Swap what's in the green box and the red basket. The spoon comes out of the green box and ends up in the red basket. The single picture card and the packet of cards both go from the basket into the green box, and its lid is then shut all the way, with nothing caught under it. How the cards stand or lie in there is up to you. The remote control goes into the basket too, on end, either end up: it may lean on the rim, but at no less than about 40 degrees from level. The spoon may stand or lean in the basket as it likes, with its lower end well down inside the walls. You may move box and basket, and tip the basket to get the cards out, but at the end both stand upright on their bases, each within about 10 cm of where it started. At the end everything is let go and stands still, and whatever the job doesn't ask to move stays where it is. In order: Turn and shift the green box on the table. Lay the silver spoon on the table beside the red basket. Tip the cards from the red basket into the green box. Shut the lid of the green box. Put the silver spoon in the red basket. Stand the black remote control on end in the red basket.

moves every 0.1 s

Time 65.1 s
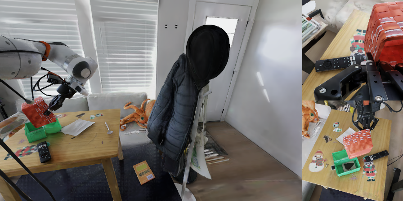C523 R372577387444570455438500578003e401520302

R543506489521498480497
R543506489521497480497
R543507489521497480497
R544507488521496480497
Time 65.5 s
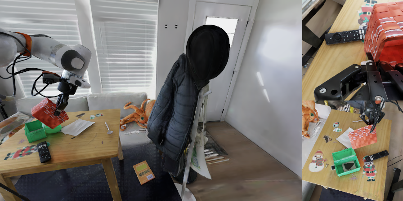C523 R386577386461587472438497578003e399512289

R544507488520496480497
R544507487520496480497
R543506488520496480497
R542508488520495480497
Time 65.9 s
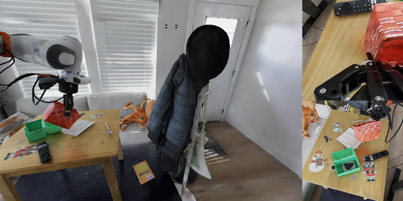C523 R400577386479597490438495578003e397506274

R541509488520495479497
R540512488520495479497
R539514489520495479497
R537518489520495478497
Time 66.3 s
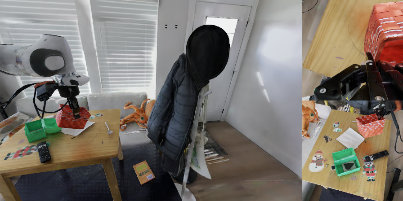C523 R413580385500599510435492576003e395504260

R536521489519496478497
R534526489519497478497
R531529490519498478497
R527530491518498479497
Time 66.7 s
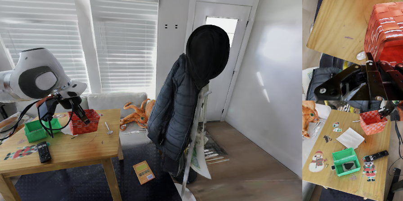C523 R424587384520593530433491574003e393504249

R522529491516497481497
R515522493512497486497
R508519494508497490497
R504515497505497493497
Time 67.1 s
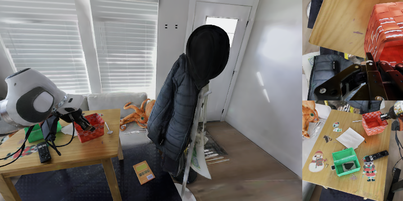C523 R430595382530586541432490573003e391504245

R502513500503497494497
R501512501502497495497
R501511502501498496497
R500508503501498496497
